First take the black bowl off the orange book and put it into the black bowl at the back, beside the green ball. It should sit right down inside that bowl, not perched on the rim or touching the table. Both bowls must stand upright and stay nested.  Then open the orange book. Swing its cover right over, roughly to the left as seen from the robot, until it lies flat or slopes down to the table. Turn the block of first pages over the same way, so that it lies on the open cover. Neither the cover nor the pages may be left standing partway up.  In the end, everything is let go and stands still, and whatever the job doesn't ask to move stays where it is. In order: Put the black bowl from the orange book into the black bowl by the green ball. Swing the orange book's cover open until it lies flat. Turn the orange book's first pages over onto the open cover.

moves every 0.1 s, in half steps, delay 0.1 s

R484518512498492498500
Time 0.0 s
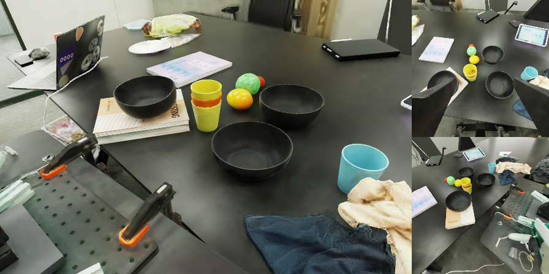C536 R482510363548565559577502436086

R468536522498484496500
R448564537496476494494
R441574545494472492494
R433582551494468490495
R433582549494466490500
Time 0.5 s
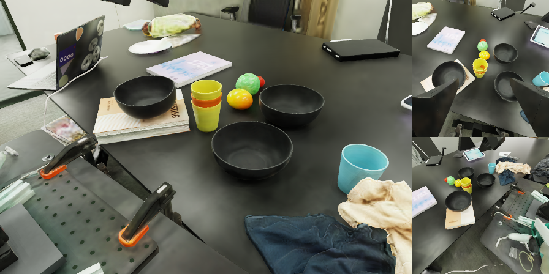C536 R470526371538566565588495454079

R431582549494466490494
R433582549494468490500
R433584549494468490494
R433582549494468492500
R433580549496468492494
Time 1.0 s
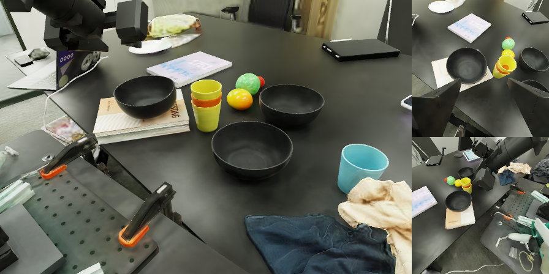C536 R453547383524567570597486481066

R431582549496466490500
R433582549494466490494
R435578547494468492500
R446562537496476494500
R458548529498482494500
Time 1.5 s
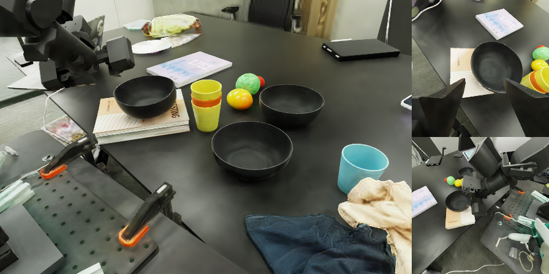C536 R437566393509569572597478509058

R480524516498490498500
R496506506
hold
hold
hold
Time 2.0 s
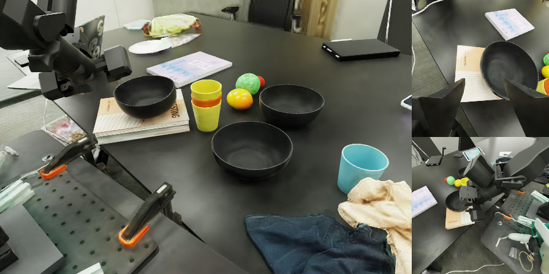C536 R435570395507570571597477513058

R496510516502500500496
R496522532
R497534550500500500489
R497540562
R499542556500500500488
R501538548
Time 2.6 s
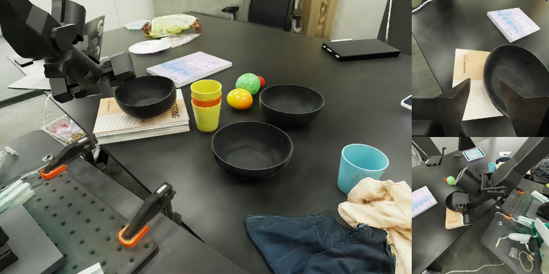C536 R434578406506570571596478514042

R500532538500500500490
R502528532
R502516518500500500465
R502504506500500500472
R502498502500500500482
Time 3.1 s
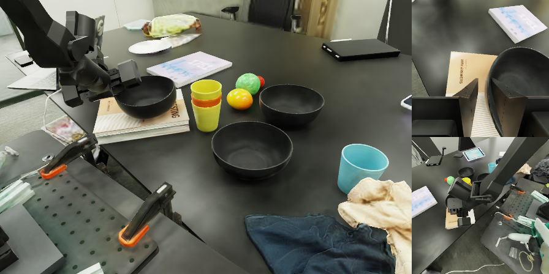C536 R434584412506570571596478514002

hold
hold
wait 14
R502474500
R506452498500502500499
R516410502
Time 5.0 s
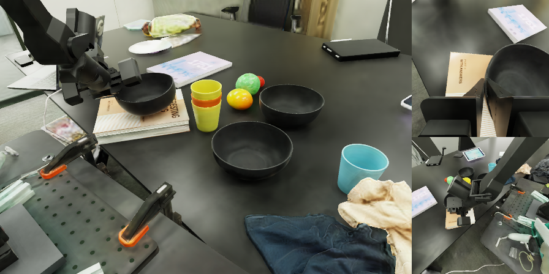C536 R435579412506570571597478514002

R524388504502504500499
R554392507502510498499
R578408507502514498499
R606444511502520500499
R620474512500524500499
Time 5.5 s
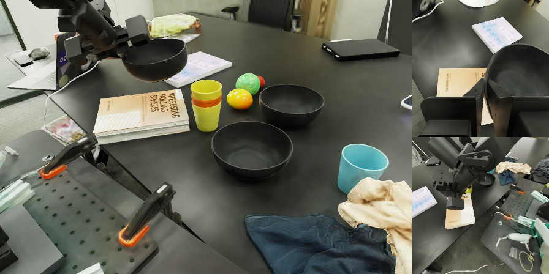C536 R450556415514569571597477504002

R626494512500526500499
R626498512502526498499
R626498514502526498499
R626498514502526500499
R628500512502526500499
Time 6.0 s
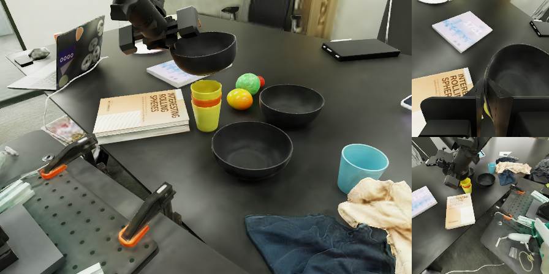C536 R481556419530568567595476482002

R628506512502524498499
R626518512502524498499
R622524512502524500499
R620536512502524500499
R618542512502524500499
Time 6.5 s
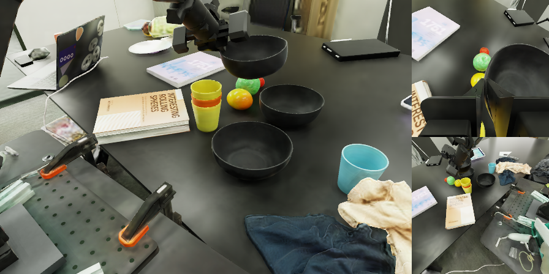C536 R513562422543567560589476462002

R612554511500522500499
R608552511500522500499
R584542509502518498499
R562530505502512498499
R530514504
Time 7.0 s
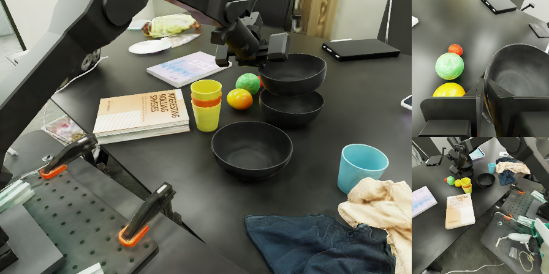C536 R536574425553567552582476448002

R508504502
hold
hold
hold
hold
